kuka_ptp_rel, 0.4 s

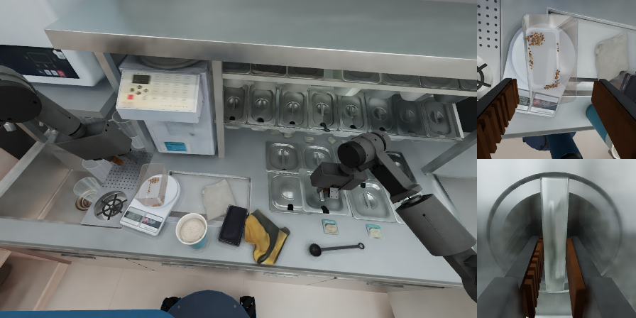R joints 33 45 -71 -86 -94 32, 560 -445 280, 8 4 -100, 9 100 4, 13. L joints -53 81 -46 -114 97 -44, 576 195 427, 15 -25 -96, 1 -97 26, 44. Base. Camera 236 -118 908, 59 -3 -81, -1 -100 3

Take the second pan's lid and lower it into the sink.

R: PTP_REL {A1 6.57, A2 1.30, A3 -9.94, A4 9.51, A5 -0.67, A6 12.92}
R: GRIP(0.0)
L: GRIP(44.4)
